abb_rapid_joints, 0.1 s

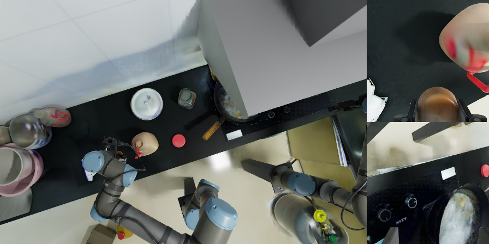R joints -121 -87 -92 -111 123 156, 338 -491 356, 3 63 -78, 22 75 62, 88. L joints -44 -92 -95 -81 91 76, 444 577 279, 2 1 -100, -50 -86 -2, 45. Camera 415 233 1330, 9 -3 -100, -30 -95 0
T_ROB_R: MoveAbsJ [-121.4,-86.8,-91.8,-110.6,123.2,156.1], vmax, fine, tool0;
T_ROB_R: g_MoveTo 87.6;
T_ROB_L: MoveAbsJ [-43.6,-91.5,-95.4,-81.5,91.2,76.4], vmax, fine, tool0;
T_ROB_L: g_MoveTo 44.8;

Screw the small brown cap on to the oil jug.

T_ROB_L: MoveAbsJ [-52.2,-86.1,-99.2,-84.3,91.5,77.6], vmax, fine, tool0;
T_ROB_L: g_MoveTo 5.2;
